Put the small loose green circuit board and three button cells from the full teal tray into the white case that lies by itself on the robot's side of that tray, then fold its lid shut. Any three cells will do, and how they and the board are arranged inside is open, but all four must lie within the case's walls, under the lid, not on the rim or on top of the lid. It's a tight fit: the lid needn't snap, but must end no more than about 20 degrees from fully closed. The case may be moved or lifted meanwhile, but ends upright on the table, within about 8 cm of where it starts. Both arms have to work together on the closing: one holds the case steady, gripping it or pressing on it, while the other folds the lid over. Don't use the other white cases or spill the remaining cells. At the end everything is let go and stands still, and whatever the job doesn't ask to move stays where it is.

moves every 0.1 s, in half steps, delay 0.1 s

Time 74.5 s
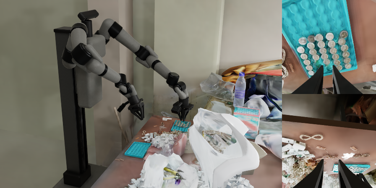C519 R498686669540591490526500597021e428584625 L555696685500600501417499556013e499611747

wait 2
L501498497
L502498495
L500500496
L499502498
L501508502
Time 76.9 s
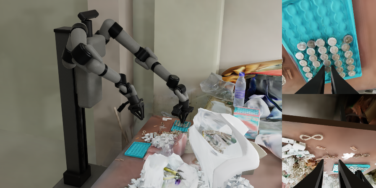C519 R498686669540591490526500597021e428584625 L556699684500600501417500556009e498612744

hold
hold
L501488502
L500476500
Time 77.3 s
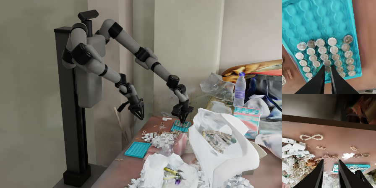C519 R498686669540591490526500597021e428584625 L556699684500600500417500556009e498612745

L495466498498510501500
L495466508501518502500
L484468521502528499500
L471470526502534499500
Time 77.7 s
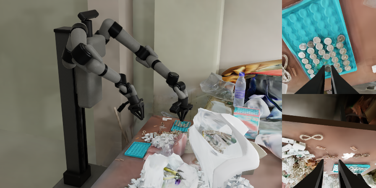C519 R498686669540591490526500597021e428584625 L553694684500600500424500565009e499610750

L465476528501538502500
L470480535502536499500
L466484536502536499500
L462486531500538500500
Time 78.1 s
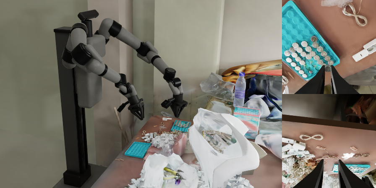C519 R498686669540591490526500597021e428584625 L545691689499600500445499584009e500606761

L464486530500536500500
L464490530500536500500
L464492528500538500500
L464494530501538497500
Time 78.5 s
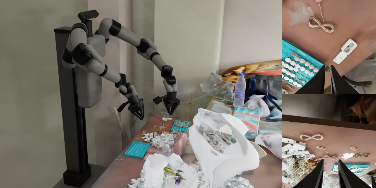C519 R498686669540591490526500597021e428584625 L536690694498600500470500595009e499602769

L468496529501536497500
L471498526499532498500
L481498518499522498500
L486502514502518499500
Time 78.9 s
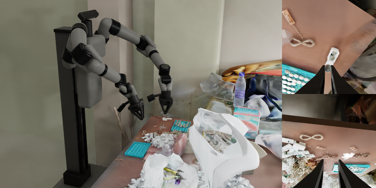C519 R498686669540591490526500597021e428584625 L530690699499600500491500600009e499600773

L486506509500520500500
L492504507499514498500
L500508506
L505510502
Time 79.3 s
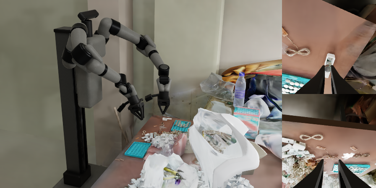C519 R498686669540591490526500597021e428584625 L529691701500600500500500600009e498600774

L504510499
L504508500
L500508496
L500508494
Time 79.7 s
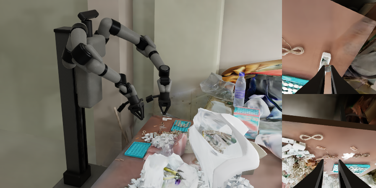C519 R498686669540591490526500597021e428584625 L530693702500600501500499600009e498600774

L500506496
L501504497
L501502497
hold
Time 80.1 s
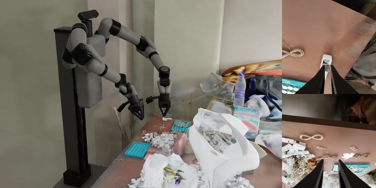C519 R498686669540591490526500597021e428584625 L530695702500600501500499600009e499601773

hold
L500498496
L500498496
hold
hold
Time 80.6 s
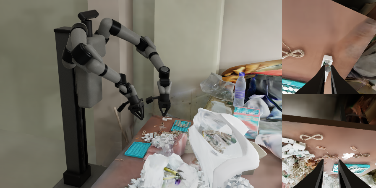C519 R498686669540591490526500597021e428584625 L530695701500600501500499600009e499602773

hold
L504504499
L504508499
L502508499
L497510499
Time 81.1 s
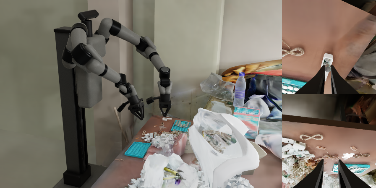C519 R498686669540591490526500597021e428584625 L531696701500600501500499600009e499602772

L499510498
L499510498
L497508499
L497506499
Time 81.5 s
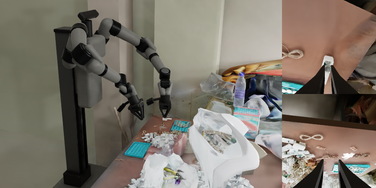C519 R498686669540591490526500597021e428584625 L531697701500600501500499600009e499603772

hold
hold
hold
hold
L500500500500498500522
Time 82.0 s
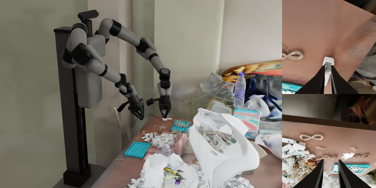C519 R498686669540591490526500597021e428584625 L531698701500600501500499600009e499603772

L500500500500500500522
L498500501501500502514
hold
hold
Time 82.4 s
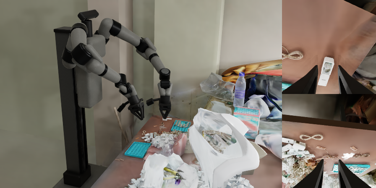C519 R498686669540591490526500597021e428584625 L531698701500600501500499600030e499603772

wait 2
L500488500
L500476500
L503474503491500499500
L504474500480502499500
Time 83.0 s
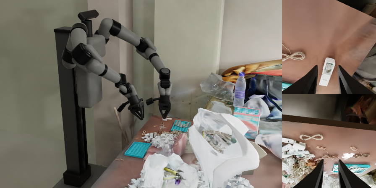C519 R498686669540591490526500597021e428584625 L530696700499600500501501600030e499603772

L513484517472500500500
L515486524466500500500
L518486525464500501500
L513494529467500502500
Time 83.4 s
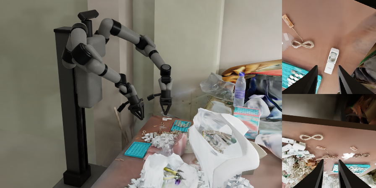C519 R498686669540591490526500597021e429584626 L532691701499597474502526597030e497601781

R518502519499502496500 L514496527466500500500
R537502537498502494500 L512494526464500501500
R548506555500500494500 L511496524468500501500
R554506553499500492500 L511500524475500501500
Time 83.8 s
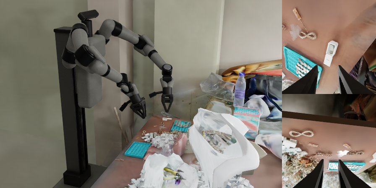C519 R502685675543590489525500597021e432586627 L535690704498588453502547588030e494602787

R552508549497500492500 L510502522478500499500
R549508552497500492500 L510502522477500500500
R554508553499502492500 L511502524477500500500
R552508553499502492500 L513504523479500501500
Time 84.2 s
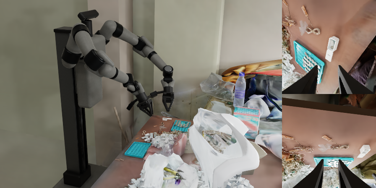C519 R512687685547587488525500597021e442593631 L537689706497578437503563578030e493605790

R551510551497500492500 L510506522477500502500
R549510552497500492500 L511504517477500500500
R547510547499502492500 L504508516479500501500
R533506532 L502506512487500500500
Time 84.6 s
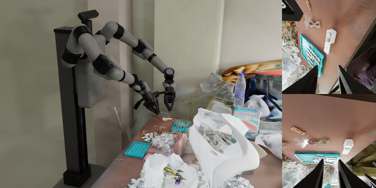C519 R522688695552584487525500597021e450600638 L539689711497567426502574567030e492609791

R524512523499500496500 L503506508490500502500
R521516518 L503502501487502500500
R521516518499502496500 L501506504487502500500e489538506
R514510516 L497508503492502501500e486538509
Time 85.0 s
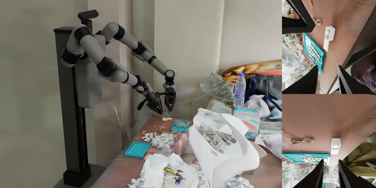C519 R527691701554583486525500597021e454604642 L541690713497559420502581559030e491613791

R508510505 L491516499
R505512496 L488520496
R502512493 L497514491
R501512497 L502508493e492526501
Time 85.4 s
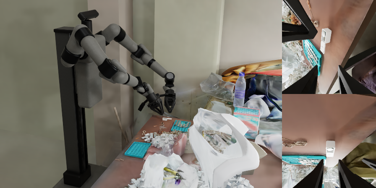C519 R528692702555582486525500597021e455606644 L540693712496558419502581558030e490618792

R500508500 L501504497e489526506
R499510498 L491508499
R499512498 L489508500
R501510497 L496502500
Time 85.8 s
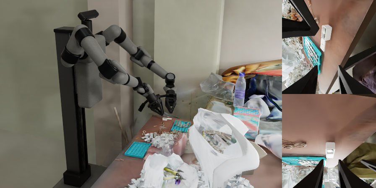C519 R529694702555582486526500597021e456607644 L541693712497557418502582557030e488621792

R501508497
R500508500 Le489518506
R500508500 Le489518506
R499506498 L498504501
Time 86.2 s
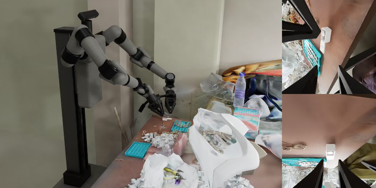C519 R529694702555582486526499597021e456607645 L541693711497557418502582557030e488623792

R499506498 L496506501
R499504498 L505498502
R499506498 L504498500
R499504498 L504498500
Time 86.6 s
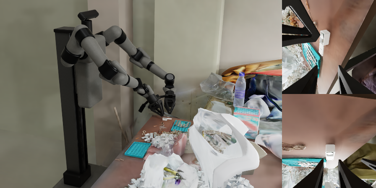C519 R529695702555582486526499596021e456608645 L540694712496558419502582558030e487623792

R497504499
hold
hold
hold
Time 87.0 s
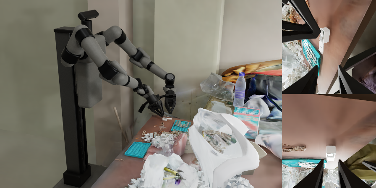C519 R529695702555582486526499596021e456608645 L541694712496558419502581558030e487624792

hold
R498500501
R496502500
R496504501
R496504501
R498510501 Le491514505
R498514501 Le489518506
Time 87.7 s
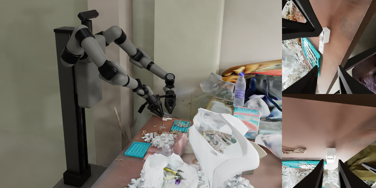C519 R528696702555582486526499597021e455609645 L541693712497558419502581558030e487624792

R496518501 L496502500
R496516501 L494504500
R499512503
R500508500 L503496501
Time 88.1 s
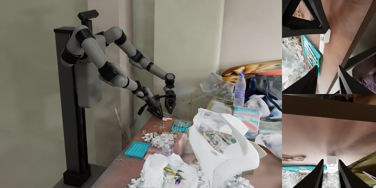C519 R527699701555582485526499596021e455610645 L540694712496558419502582558030e486626792

L500498500
Le492510503
R503500501500498500495 L503500503e494510502
R503500501500498500495
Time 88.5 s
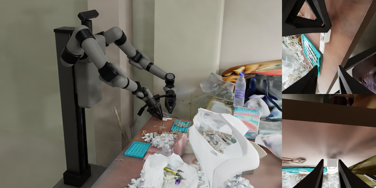C519 R527700702555582486526499597020e455611646 L541693712497558418502582558030e486626793

R500500500500500500495 L497502497
R500498500500500500495
R500498500500500500495
R500500500500500500495
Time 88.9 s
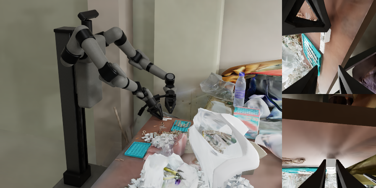C519 R528700702555582486526499597014e455611646 L541694712496558419502582558030e486627793

R500500500500500500495
R500498500500500500495
R500498500500490500509 L500500494
R499500498500480500500 L498504488500504500500
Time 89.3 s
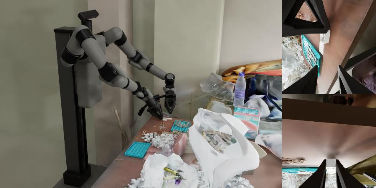C519 R527700703556582488524498597014e455610645 L540694711496558419502581558030e486628792

R499500496498472501500 L495506481500508500500
R502500489497472499500 L496506478498506501500
R504500488497478499500 L502500482497504499500
R501502487498480501500 L503498486
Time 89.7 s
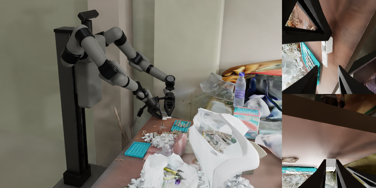C519 R527700703557582499505498600014e455607644 L538696707492558419505581558030e486630789

R501500491500478500500 L503500490500502500500e499516485
R502500489497478499500 L501502491500504500500e497518486
R502500489497484499500 L501502491
R503500490498486501500 L493510492
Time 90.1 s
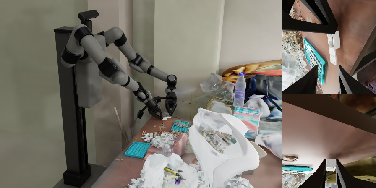C519 R527700703557582507490498599014e455604644 L540695705491558419507582557030e487631787

R501502491498484501500 L499510496
R503500490498490501500 L499508498
R502500493 L500504496
R500500496 Le496512495
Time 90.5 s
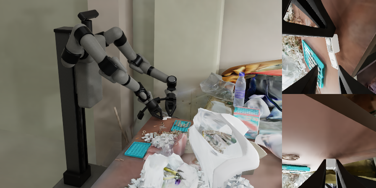C519 R527700702556582511483499599014e456603644 L539696704491558419507581558030e487632785

Le495510498
hold
R500500496
R500500496
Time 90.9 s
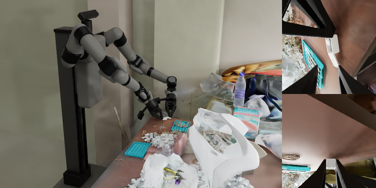C519 R527700702556582511483499599014e456603644 L539696704491558419506582557030e486633785

R500500496
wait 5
L494502502
L490504502
L489506504
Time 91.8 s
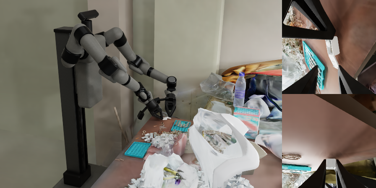C519 R527700702556582511483499599014e456602644 L538696703490557419507582557030e486634785

L491508505
L492508503
L489506500
L492506501
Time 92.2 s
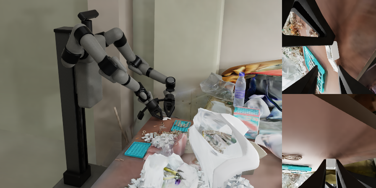C519 R527700702556582511483499599014e456602644 L537697703491558419507582557030e485634786

L492506501
L494506500e493510498
L492506503e493510498
L492508503
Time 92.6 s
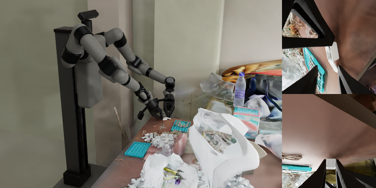C519 R527700702556582511483499599014e456602644 L537698704491558419507582557030e484635787

hold
hold
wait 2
L513494495
L526490488
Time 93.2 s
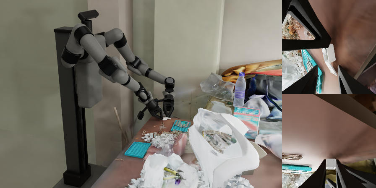C519 R527700702556582511483499599014e456602644 L536698704490558419506582557030e484635786

L523490483
L515490482
L507486489
L503484497
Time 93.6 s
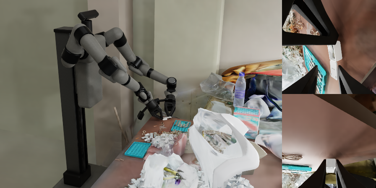C519 R527700702556582511483499599014e456602644 L538697701489558419506581558030e486635784

L497478499
L495474498
L489484500
L486494503
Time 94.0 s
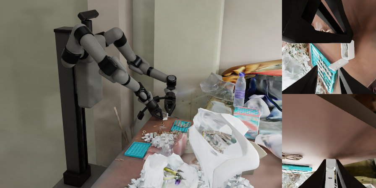C519 R527700701556582510483499599014e455602644 L537691699490557419507582557030e485634786

L482502502
L484504502
L490502502
L494506502
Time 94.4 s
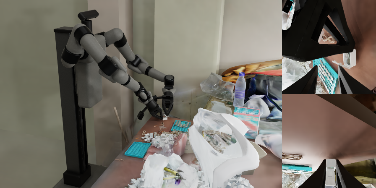C519 R527700701556582510483499599014e455602644 L533691699489557419507582557030e484634789

L496508501
L498506501
L500506500
L503508501
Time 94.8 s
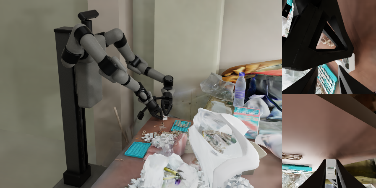C519 R527700701556582510483499599014e455602644 L533692699489557419507582557030e483634789

L503508501
L503508503
L506506504
L505504502
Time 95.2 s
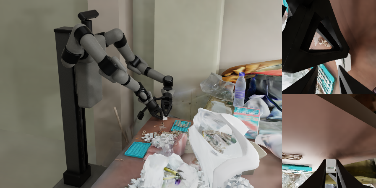C519 R527700701556582510483499599014e455602644 L533693700490558419507581558030e483635789

R501500502500500500514 L503504501
R500500500500500500508 L503506501
L503506501
L503504501
